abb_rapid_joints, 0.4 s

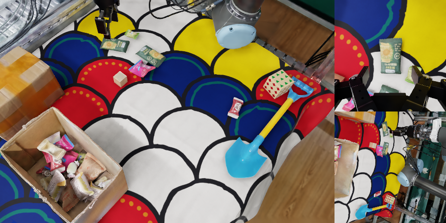R joints -47 -101 117 -105 -90 18, 344 -210 81, 0 0 -100, -90 -44 0, 75. Camera 784 327 744, -41 -28 -87, -62 79 4
MoveAbsJ [-47.5,-101.2,116.9,-104.9,-89.7,18.1], vmax, fine, tool0;
g_MoveTo 74.8;

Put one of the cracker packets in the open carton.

MoveAbsJ [-47.6,-99.5,121.0,-110.6,-89.8,18.1], vmax, fine, tool0;
g_MoveTo 75.2;
